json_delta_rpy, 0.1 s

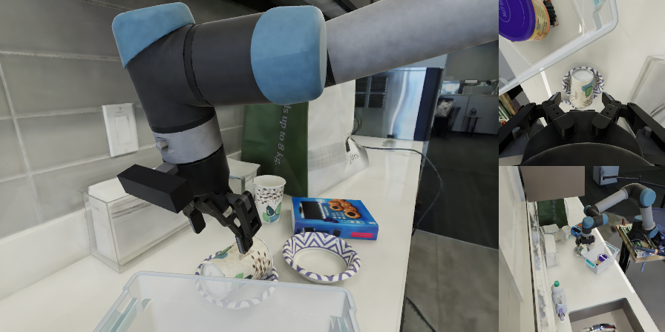R 595 267 139, 2 -29 -96, 100 9 0, 85. Camera 340 507 365, 61 -73 -31, -77 -64 0

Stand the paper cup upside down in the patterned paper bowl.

{"arm": {"position": {"x": 1.0, "y": -2.8, "z": -17.5}, "rotation": {"roll": 0.0, "pitch": 0.0, "yaw": -0.5}}}
